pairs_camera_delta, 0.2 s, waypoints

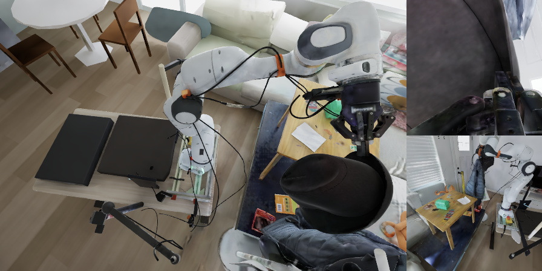R 387 38 465, 7 100 0, 98 -7 -19, 4. Camera 1499, 0 -48 -88

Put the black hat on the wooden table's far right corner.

position x=+65 y=-26 z=+70 rotation rx=-9.2 ry=-19.5 rz=-4.5 grip=-4
